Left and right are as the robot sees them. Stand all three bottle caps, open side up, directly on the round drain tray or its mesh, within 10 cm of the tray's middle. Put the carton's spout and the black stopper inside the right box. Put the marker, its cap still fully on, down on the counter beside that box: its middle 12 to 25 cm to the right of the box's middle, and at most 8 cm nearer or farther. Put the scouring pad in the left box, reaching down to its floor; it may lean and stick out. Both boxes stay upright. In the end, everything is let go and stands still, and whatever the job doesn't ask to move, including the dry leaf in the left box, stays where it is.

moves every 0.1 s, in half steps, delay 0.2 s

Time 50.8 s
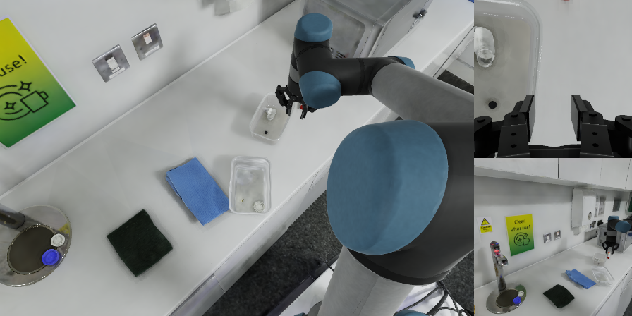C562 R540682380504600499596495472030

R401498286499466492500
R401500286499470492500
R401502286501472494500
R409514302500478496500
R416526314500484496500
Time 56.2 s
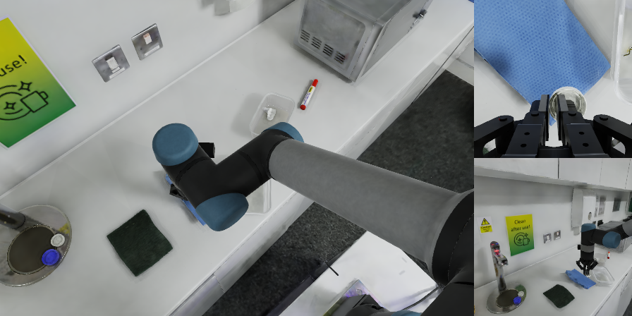C562 R473684315504600501600496497007

R256518470502500516494
R256518470502500516494
R256518470502500518494
R256518470502500518494
R256520470502500518494
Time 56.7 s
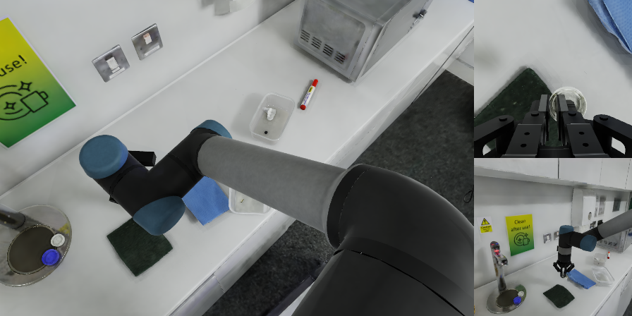C562 R437685311496600503600504497007

R256520470502500516494
R256524470500500514494
R258528468501500512494
R286548472501500508494
R314570475
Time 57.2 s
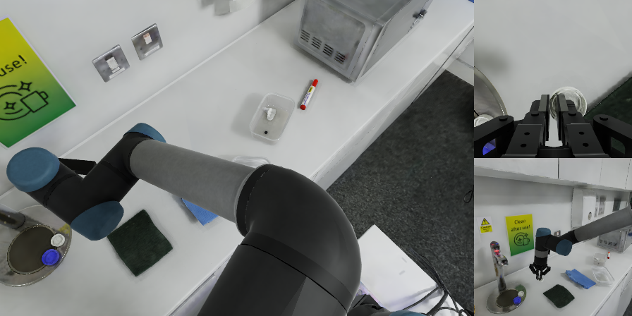C562 R400687307487599504599514497007

R369576482
R417578488
R455564492
R478550495
R490536499
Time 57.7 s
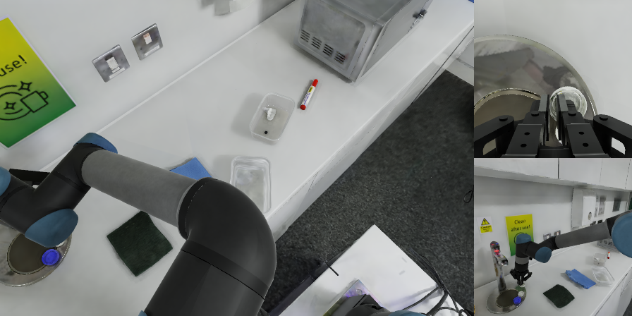C562 R375695304483599505599517498006

R496524500
R498516500
R498512500
R500510500
R500510500
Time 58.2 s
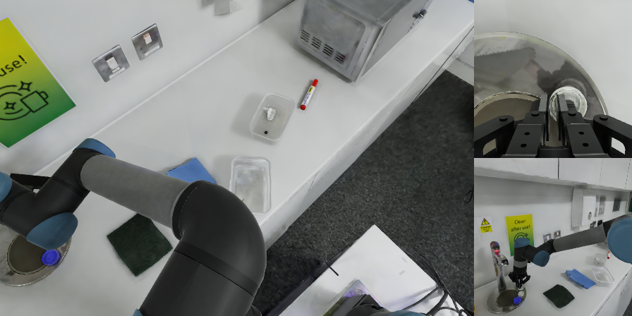C562 R373699303484599505599517498006

R500508500
R500506500
R500504502
hold
hold
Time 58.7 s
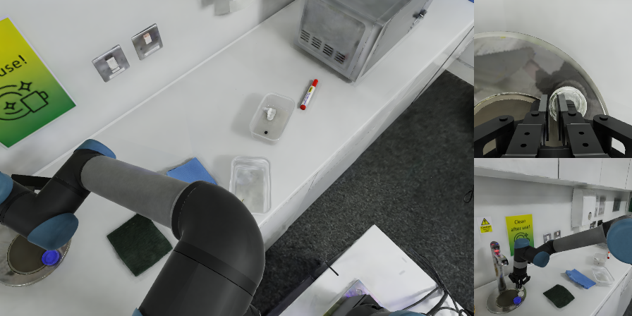C562 R373700303484599505599516498006

R500498500500500502514
R500496500500500502509
R500496500500500500509
R500496500500500500509
R502496500
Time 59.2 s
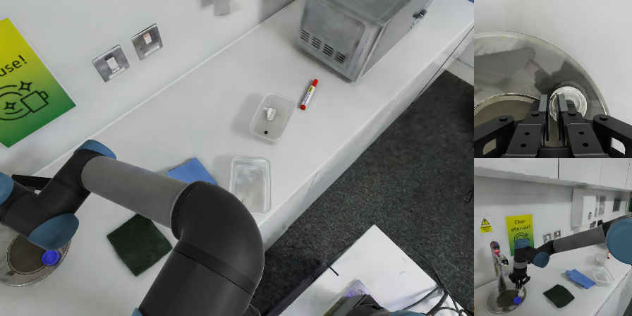C562 R373701303483599505599517498010

R500496500
R500496502
R500496502
R500496502
R500496502
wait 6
R502476498
R504454498
R547436498498490502500
R587424497498482502500
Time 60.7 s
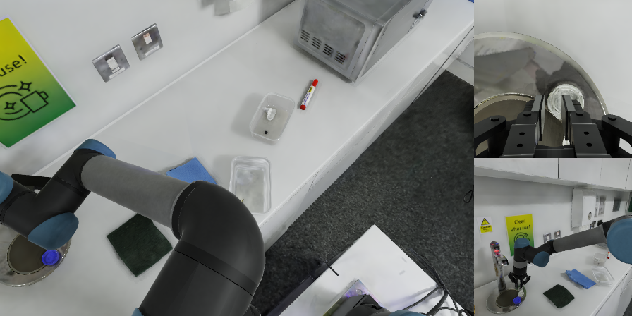C562 R373700303484599505599517498015

R642438495496460503500
R686456492493440505500
R717474490493424507500
R733486488491412509500
R744492485491406509500
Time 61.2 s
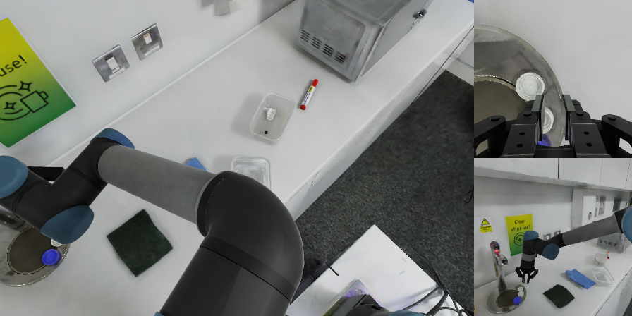C562 R388690303482598501598518511015

R748496484491402509500
R736498484493416509500
R723498485493428507500
R681500486495452505500
R642500489498468504500
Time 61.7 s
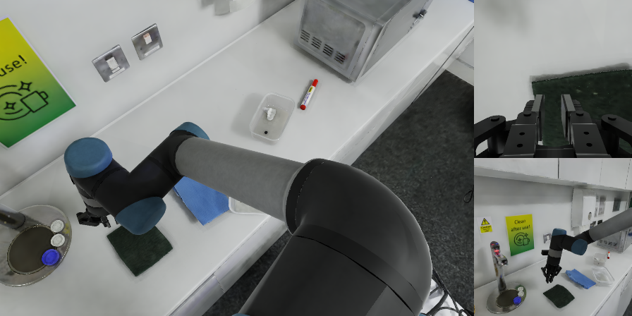C562 R423688303481597488581523553015

R594502491498482502500
R555504493498492502500
R529504493
R515504496
R507504495
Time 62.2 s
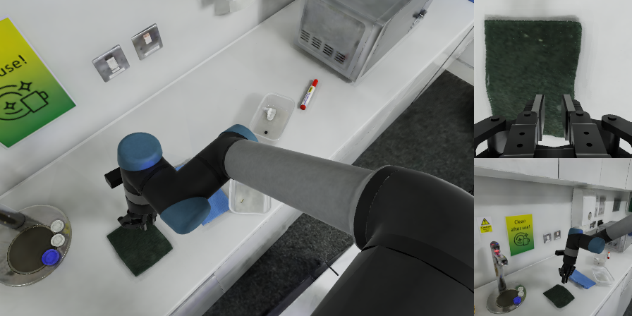C562 R443687302481597483570525566015

R504504497
R502504496
R500504498
hold
hold
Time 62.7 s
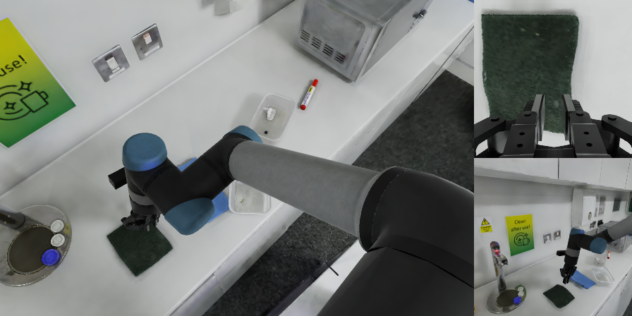C562 R444688301481597482570526566015

hold
R494520503493500507527
R489540505486502514527
R489564507482502518527
R491584505482502518527
R492576501484502516514
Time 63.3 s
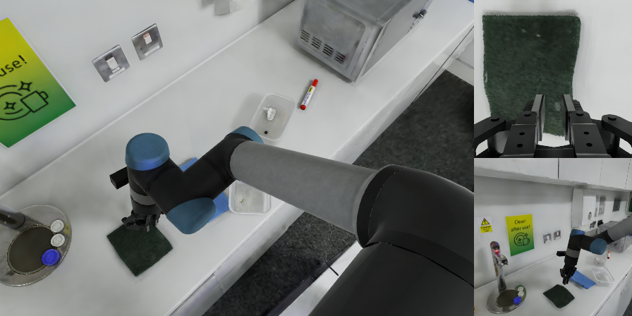C562 R444689301478596480570529565022

R492566497488500513500
R489542493475500527500
R487522488460500544500
R487510488454500549500
R487502488454500551500
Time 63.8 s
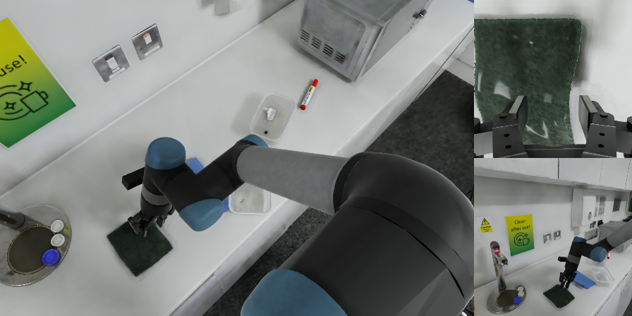C562 R442699301469591472566542562042

R489500491463500540500
R491500493474500529500
R495502495484500516500
R497502496491500509500
R500504498494500503500
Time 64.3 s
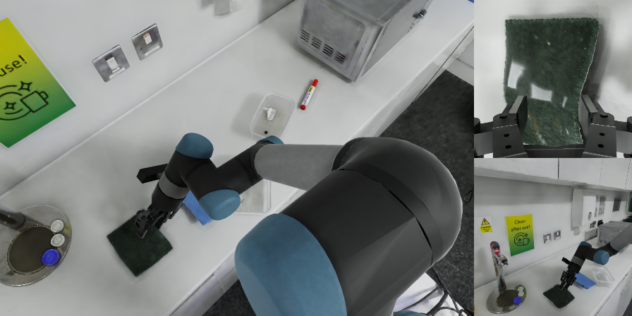C562 R440700300450574455554568550042

R500504498
R502504498
hold
hold
hold
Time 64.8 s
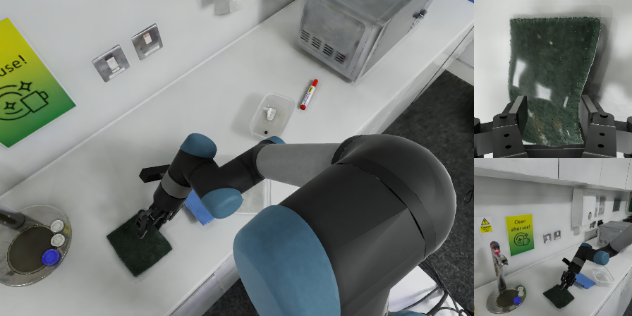C562 R440700299448571452552571548042

hold
R498498502502500500460
R498498502502500500460
R498498502502500500460
hold
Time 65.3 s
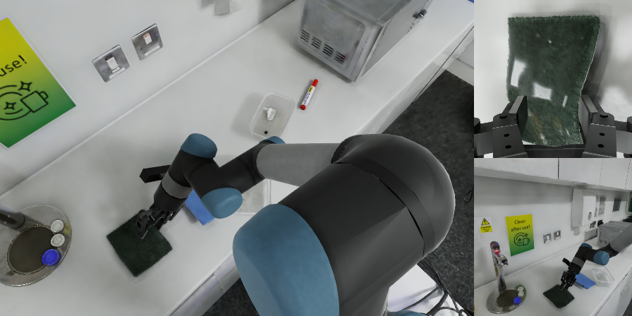C562 R440700299448571452552571548042

R500498500500500500470
R500498500500500500483
R500498498500500500483
R500498498500500500483
R495476493
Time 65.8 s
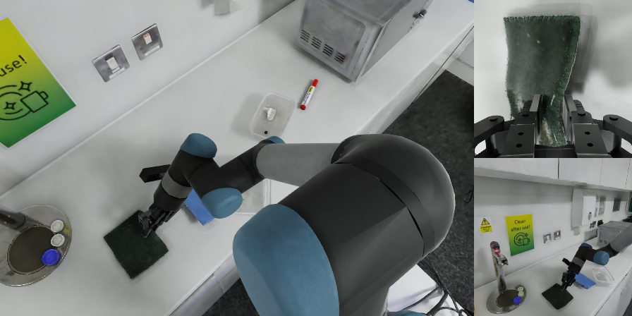C562 R440700299448571452552571548017

R489456489
R480404481
R475358475
R484326480500500500485
R495306487500502500488
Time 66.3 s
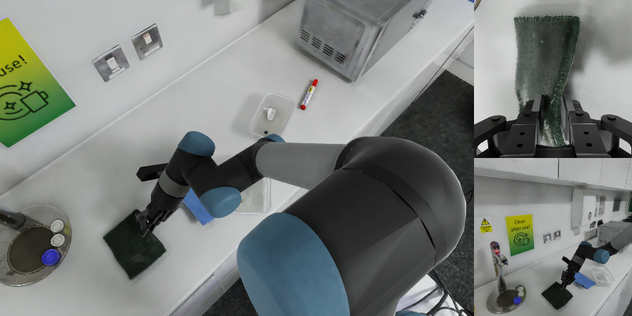C562 R439695299448571452552571548014

R543324513505504493492
R586346535510508485493
R634384561520514472493
R670418579527520461493
R693442590532526452493
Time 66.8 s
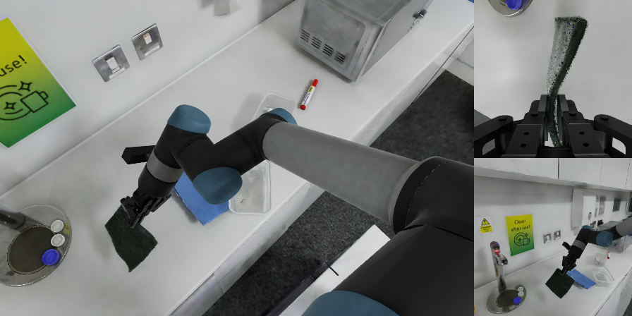C562 R441670299449573454555568548007

R708458596537528446493
R714464599537530442493
R718468599540532440493
R720470599537532442493
R720470599537530444493
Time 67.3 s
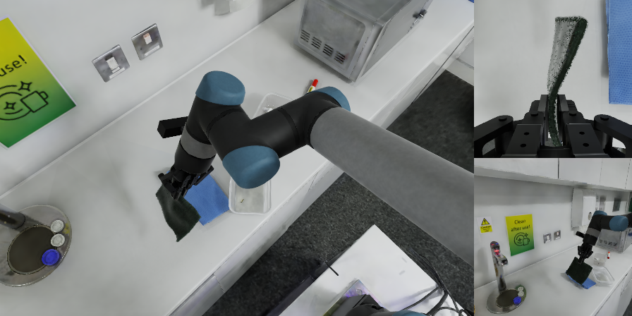C562 R469661313465590474575544550007

R706484594530524455493
R691500586522520464493
R649516565513512477493
R611530546508508487493
R571526527503504492493
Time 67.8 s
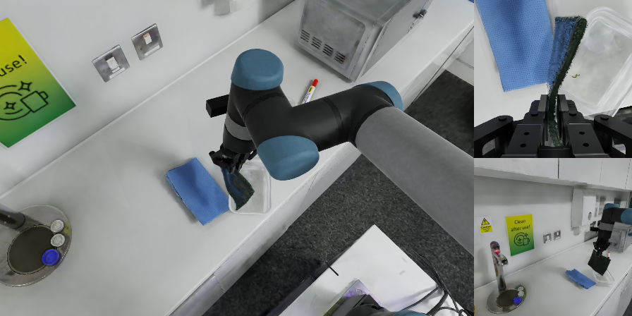C562 R500658328488599494589514543007

R543520513
R524512505
R512508501
R506504499
R502504498
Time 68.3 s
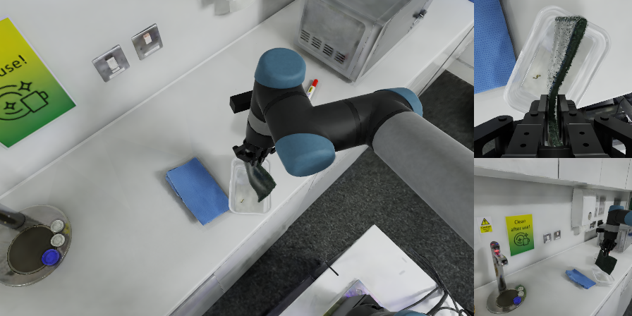C562 R511661333492600497591509541007

hold
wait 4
R498520500
R498540498
R498572498
R498596498
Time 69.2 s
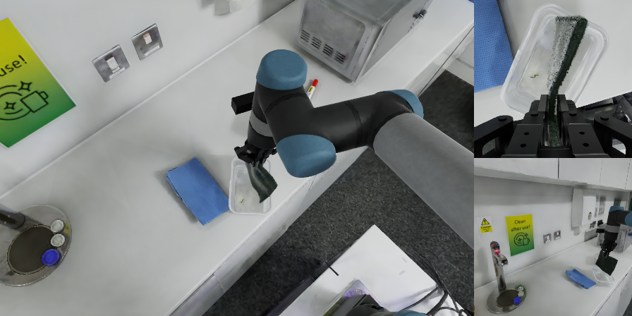C562 R512662332492600496591508541007

R498594498
R498582498
R500562498
R500544498
R500528498
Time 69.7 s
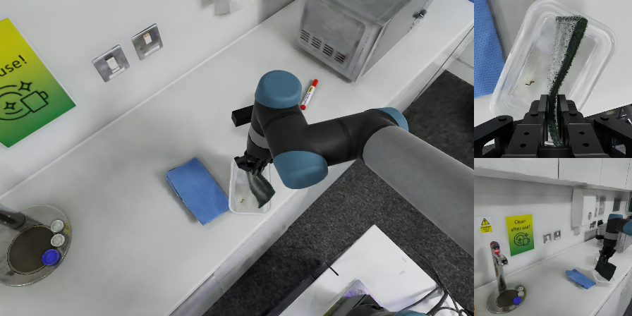C562 R511673332492600497591508541007

R500518498
R500510500
R500506500
R498504500
hold
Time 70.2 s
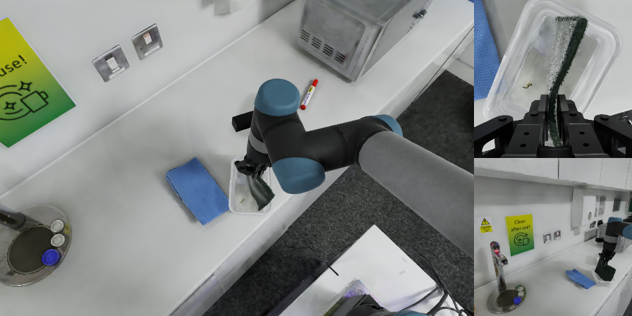C562 R512677332492600497591508541007

hold
hold
R500500500500502500540
R500498500500502500540
R500498500500502500540
R500498500500500500540
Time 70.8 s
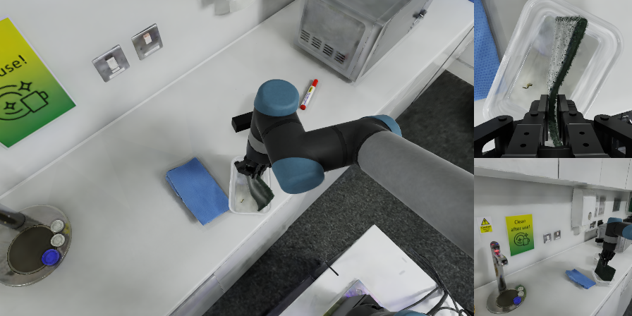C562 R511678332492600496591509541007

R500498500500500500540
R500498500500500500540
R500498500500500500539
R500498500502500500538
R500498500502500500529
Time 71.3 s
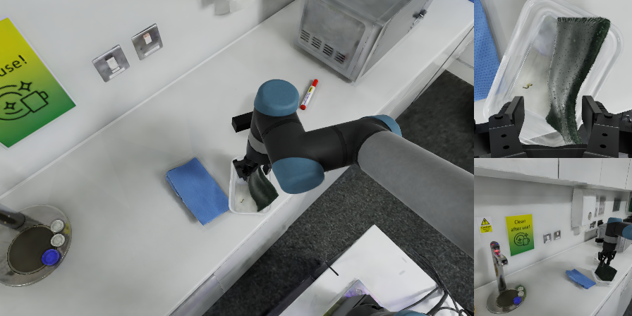C562 R511678332492600496591509541051

R500498502502500500516
hold
hold
hold
hold
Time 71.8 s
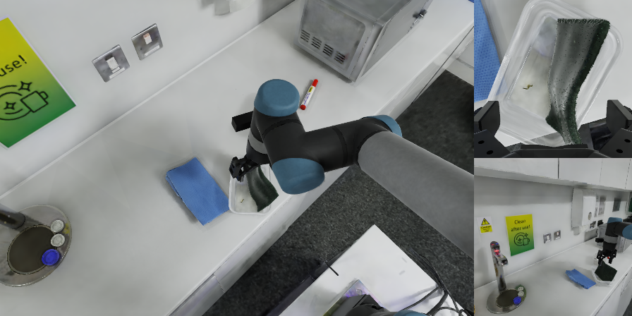C562 R511678332492600497591508541085

R500482498
R500462498
R500422498
R500386500
R500380502
R500386502
R500416500
R500446500
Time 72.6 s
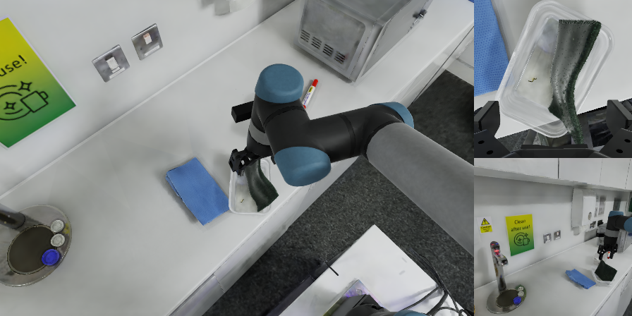C562 R511666332492600497591508541085

R500468500
R500484502
R500490502
R500494502
hold
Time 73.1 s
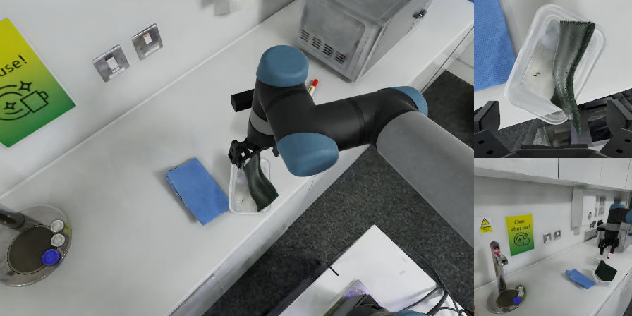C562 R511658332492600497591508541085

hold
hold
hold
hold
hold
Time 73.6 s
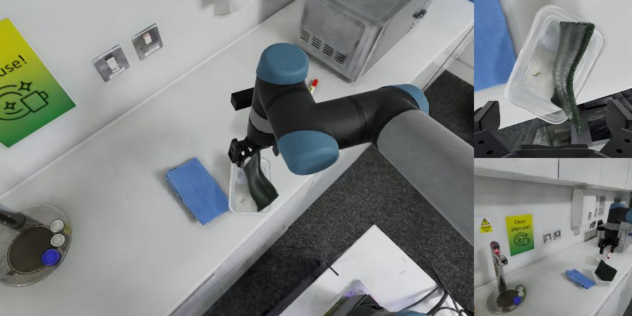C562 R511658332492600497591508541085

hold
hold
hold
hold
hold
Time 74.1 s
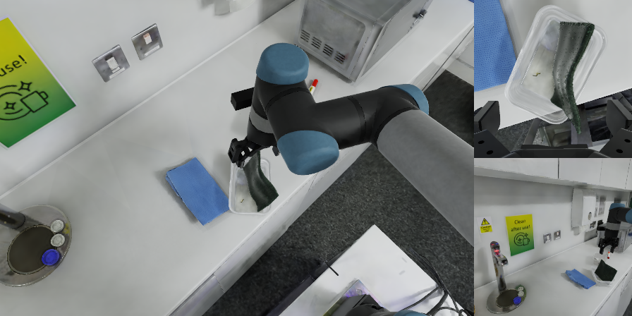C562 R511658332492600497591508541085

hold
hold
hold
hold
hold
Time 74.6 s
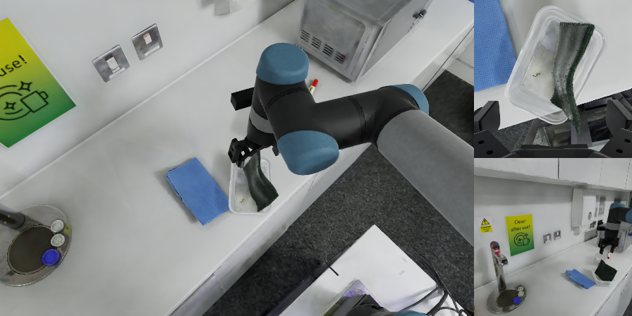C562 R511658332492600497591508541085

done
